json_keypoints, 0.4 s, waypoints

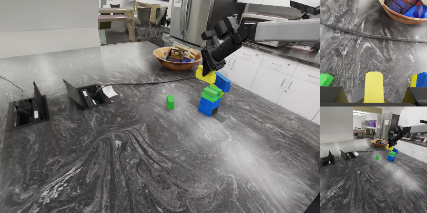R 509 -164 141, 63 -26 -73, -38 -93 0, 28. Camera 298 563 454, 43 -69 -58, -83 -56 5
{"arm": {"points": [432.5, -133.0, 228.2, 517.7, -141.9, 140.8, 499.5, -186.4, 140.9]}}

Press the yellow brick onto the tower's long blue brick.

{"arm": {"points": [418.5, -177.3, 231.2, 494.7, -223.5, 150.2, 482.5, -239.3, 150.2]}}
